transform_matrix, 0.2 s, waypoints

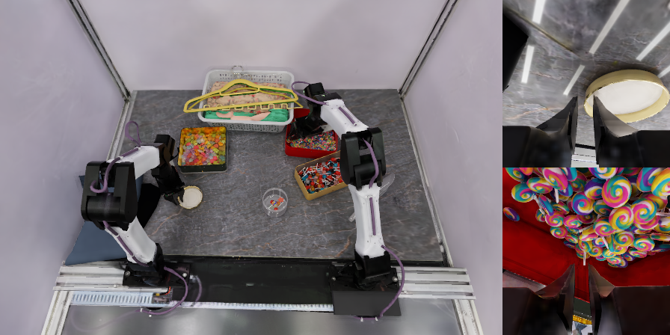R 495 -119 44, 22 22 -95, -91 -29 -28, 12. L 250 281 19, 0 0 -100, 45 -89 -1, 15. Camera -182 -24 989, 50 5 -87, 3 -100 -4
right matrix: 0.338 -0.915 0.222 0.495 -0.931 -0.292 0.217 -0.119 -0.134 -0.280 -0.951 0.044; gripper: 0.012
left matrix: 0.893 0.449 -0.004 0.250 0.449 -0.893 0.004 0.281 -0.002 -0.006 -1.000 0.019; gripper: 0.015

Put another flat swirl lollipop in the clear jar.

right matrix: 0.338 -0.918 0.207 0.493 -0.932 -0.295 0.211 -0.120 -0.133 -0.264 -0.955 0.036
left matrix: 0.893 0.450 -0.004 0.249 0.450 -0.893 0.009 0.281 0.001 -0.010 -1.000 0.019
